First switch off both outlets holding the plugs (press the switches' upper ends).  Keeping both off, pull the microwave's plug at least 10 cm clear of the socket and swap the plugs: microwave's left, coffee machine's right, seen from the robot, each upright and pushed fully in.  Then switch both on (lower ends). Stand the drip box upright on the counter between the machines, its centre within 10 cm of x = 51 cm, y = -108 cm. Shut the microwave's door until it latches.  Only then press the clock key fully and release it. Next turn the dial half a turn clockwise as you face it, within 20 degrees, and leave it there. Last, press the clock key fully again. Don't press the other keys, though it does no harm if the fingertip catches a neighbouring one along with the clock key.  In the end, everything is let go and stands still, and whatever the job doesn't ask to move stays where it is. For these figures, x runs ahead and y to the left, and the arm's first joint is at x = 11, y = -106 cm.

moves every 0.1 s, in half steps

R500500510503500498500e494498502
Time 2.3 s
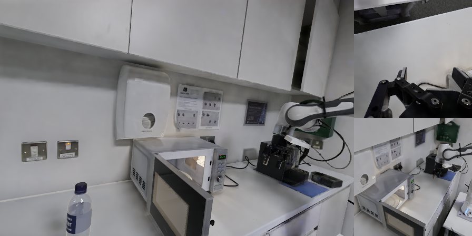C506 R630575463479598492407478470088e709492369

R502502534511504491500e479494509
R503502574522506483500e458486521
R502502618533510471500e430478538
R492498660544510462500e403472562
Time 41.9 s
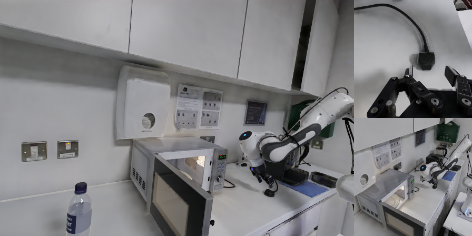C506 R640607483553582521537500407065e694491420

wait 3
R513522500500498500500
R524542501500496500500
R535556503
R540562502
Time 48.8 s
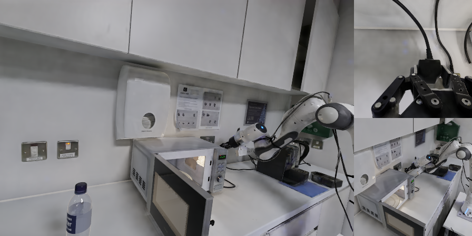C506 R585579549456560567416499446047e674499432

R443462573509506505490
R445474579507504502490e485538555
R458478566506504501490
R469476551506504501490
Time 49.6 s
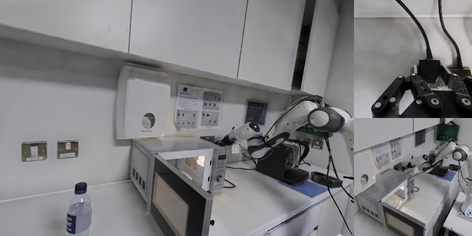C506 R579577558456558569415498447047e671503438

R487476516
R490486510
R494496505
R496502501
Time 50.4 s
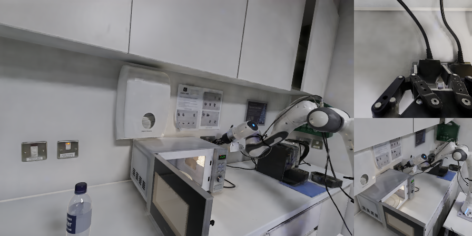C506 R577575560457557570415500447047e671504438

hold
hold
hold
hold
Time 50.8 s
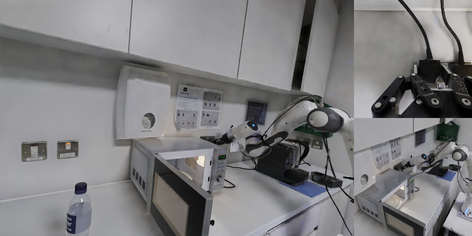C506 R578575560457557570415500447047e670504438

hold
R498496504
R496496508
R492496512
R490500516
R488502517
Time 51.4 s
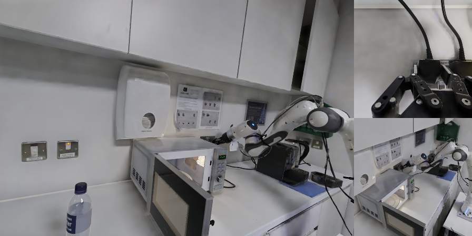C506 R577574561457557570415500448047e670504439

R488504520
R487506523
R487506523
R489504519
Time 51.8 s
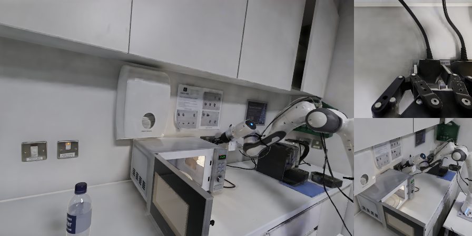C506 R576575563457557570415500448047e670505440

R492502516
R493498513
R496498511
R496500508
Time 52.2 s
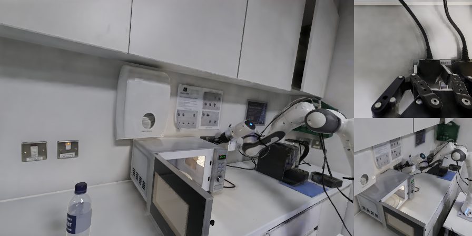C506 R576575564457557570415500448047e670506441

R496500508
R496500508
R498498507
R498498504
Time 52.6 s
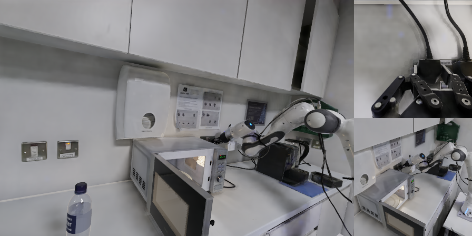C506 R575575564457557570415500447047e671506442

hold
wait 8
R495498509
R491498515
R487498523
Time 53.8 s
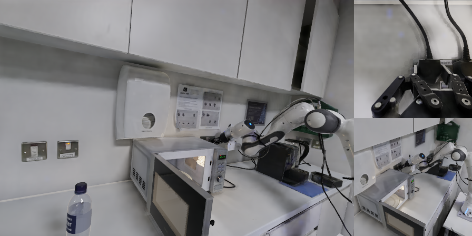C506 R575575565457558570415500448047e671507442

R484498528
R484498528
R486498527
R487498523
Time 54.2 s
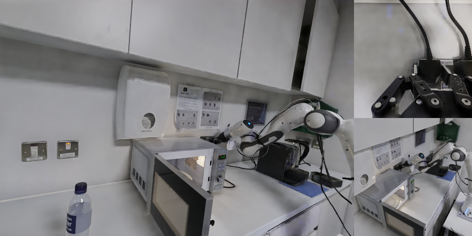C506 R574575566458558569415500448048e671507443

R491498517
R491498517
R491498517
R496498508
R502498499
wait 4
R502498499502500503517
R502498499502500503517
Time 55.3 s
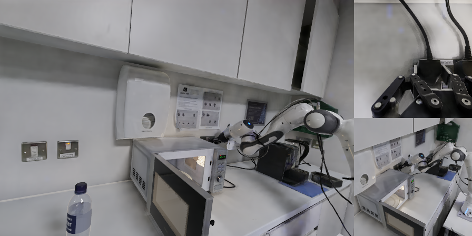C506 R574575566458558570415501448050e671507443

R502498499502500503517
R502500496500500503512
R501506492
R498510488
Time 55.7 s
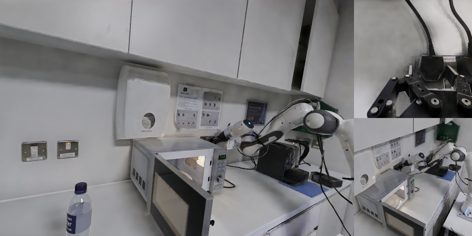C506 R575573567458557570415500448065e670507443

R498510488
R498510488
R498510488
R500510490
R501508492
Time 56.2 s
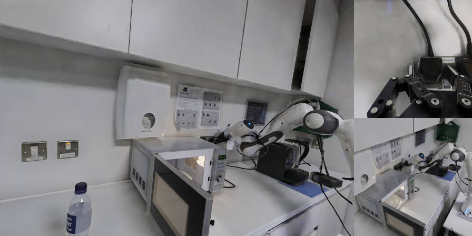C506 R574574567457557570415500448065e670508443

R501504492
R516500472
R531496452
R543490435
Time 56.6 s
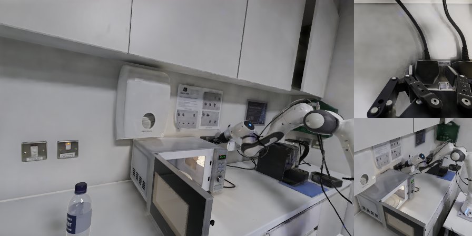C506 R574576564455557569415499447065e671507442

R554482424
R540472422492504493500
R526466423487504490500
R519472444488504489500
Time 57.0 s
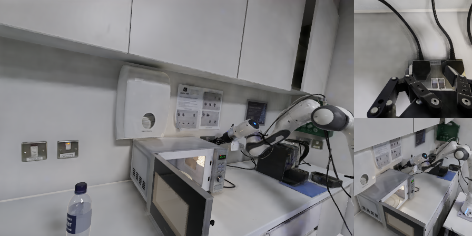C506 R576572555455559568415497447065e673502436

R520486461492502486500
R525498477494502489500
R526506487495502491500
R525506493497502492500
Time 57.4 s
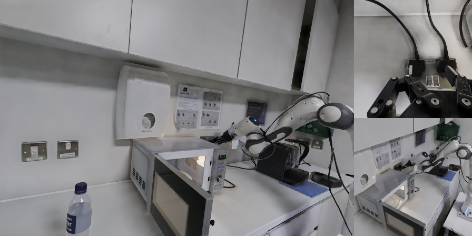C506 R577571552457561566415497447065e676499434

R522502493498502491500
R517498492499502493500
R511494494
R506494495
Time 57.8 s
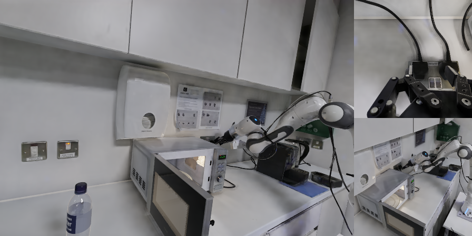C506 R579571551459563566415499448065e676498432

hold
hold
R497504502
R495502504
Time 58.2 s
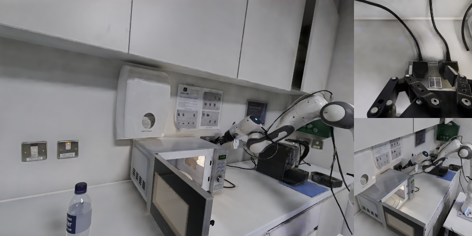C506 R580571551460563566415500448065e676498431

R495502504
R495502504
R495502504
R495502504
R495502504
R495502504
R477498510496500498460
R460496517491500495460
R443492522487500493460
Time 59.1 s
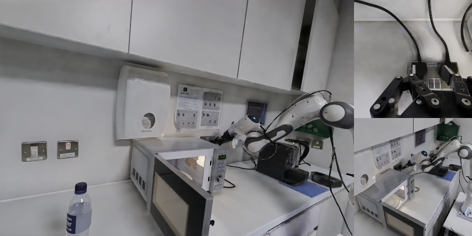C506 R577571551462566565414500449049e676498432

R436488528485498494460
R445490536489498496465
R456494545493498498474
R469498548497498500484
